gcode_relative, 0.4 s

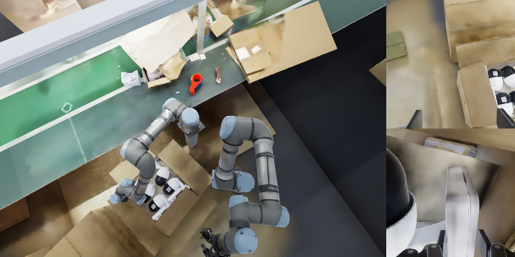R 665 -225 -300, -36 -12 -92, 35 -94 -2, 42. L 376 334 440, 49 1 -87, 0 -100 -1, 88. Camera 242 56 1419, -16 -21 -96, -78 62 0

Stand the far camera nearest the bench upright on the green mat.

T1 G91 G1 X0.2 Y-0.4 Z-2.4 A0.0 B0.0 C0.0 S38.1
